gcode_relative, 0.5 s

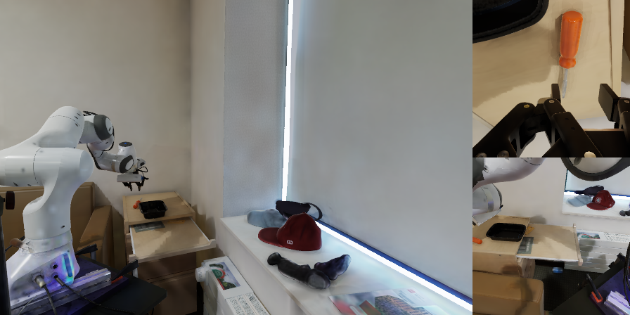R 716 477 121, 40 29 -87, -58 81 0, 46. Camera -376 -828 539, 87 47 -13, 47 -88 2

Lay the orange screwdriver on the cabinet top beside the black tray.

G91 G1 X0.5 Y0.1 Z0.5 A0.0 B0.0 C0.0 S46.2
